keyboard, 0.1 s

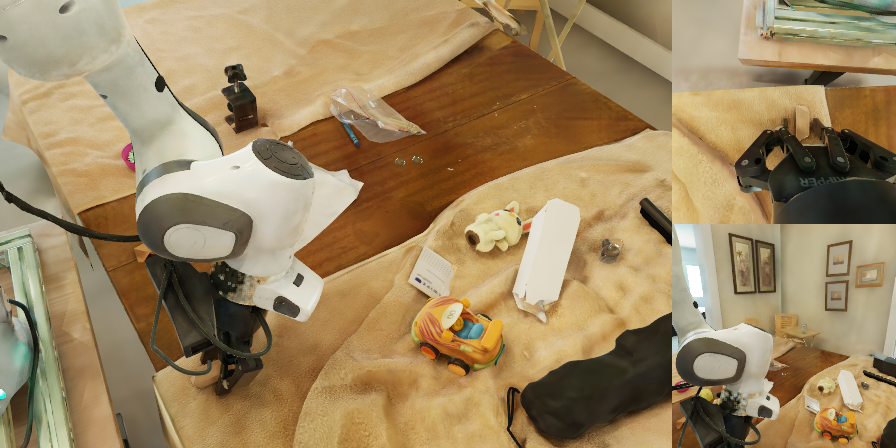R -156 757 457, -30 94 -16, -48 -1 87, 50. Camera 777, 0 72 69, 100 0 0

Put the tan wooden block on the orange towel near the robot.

> x41
